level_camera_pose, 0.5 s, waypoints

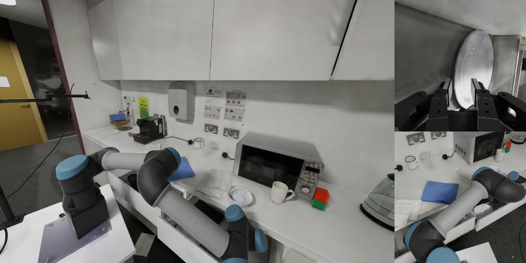R 71 744 475, -71 60 38, -52 -80 28, 27. Camera 585, 1 31 95, 100 -3 0
R518686369429560538448420528027

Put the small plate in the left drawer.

R515688370429560538448420528026
